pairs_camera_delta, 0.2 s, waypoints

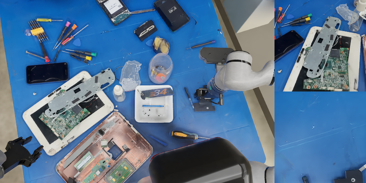R 239 18 967, 0 23 97, 100 1 0, 44. L -309 159 815, 35 -26 90, 80 58 -14, 40. Camera 959, 0 -23 -97

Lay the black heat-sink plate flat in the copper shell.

R: position x=-2 y=-4 z=-23 rotation rx=-0.1 ry=-0.2 rz=-0.3 grip=-13 | L: position x=+0 y=+0 z=+0 grip=-1
